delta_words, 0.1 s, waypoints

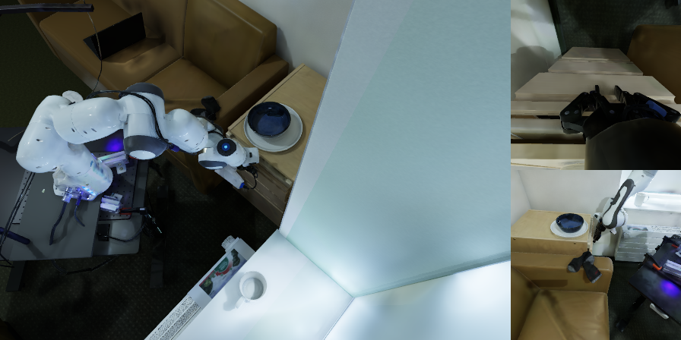R -25 1346 704, 23 94 24, -74 1 67, 38. Camera 1434, 0 89 46, 100 0 0

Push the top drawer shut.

R right 13 down 12 away 7 cw 1 tipleft 1 close 1
